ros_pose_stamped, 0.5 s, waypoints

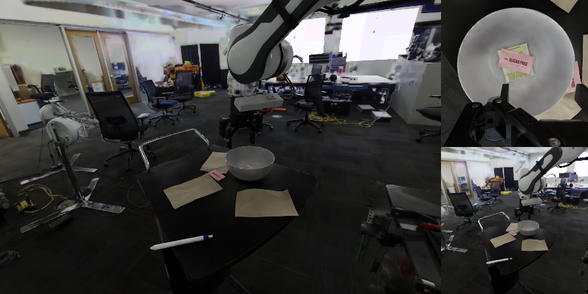R 643 -139 113, 2 1 -100, 66 75 2, 80. Camera 417 452 401, 41 -81 -42, -90 -44 -5
pose: {position: {x: 0.6428, y: -0.1390, z: 0.1135}, orientation: {x: 0.354, y: 0.935, z: 0.008, w: 0.009}}
gripper: {position: 0.0803}

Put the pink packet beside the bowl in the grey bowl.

pose: {position: {x: 0.6815, y: -0.1116, z: 0.1179}, orientation: {x: -0.074, y: 0.997, z: -0.013, w: -0.005}}
gripper: {position: 0.0801}
